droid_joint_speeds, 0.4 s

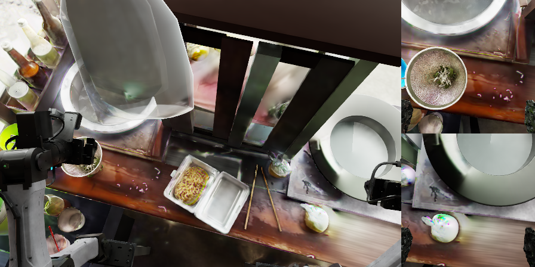R joints -41 90 110 -89 -17 -38, 269 -475 308, 45 0 -89, 0 -100 0, 94. L joints 13 76 98 -84 6 10, 271 357 312, 47 1 -88, 2 -100 0, 92. Camera 53 -15 1065, 37 5 -93, 14 -99 0

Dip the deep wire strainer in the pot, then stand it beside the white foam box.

[0.00, 0.00, 0.00, 0.00, 0.00, 0.00, 0.00, 0.82, -0.38, -0.55, 0.45, 0.61, 0.40, 0.14]
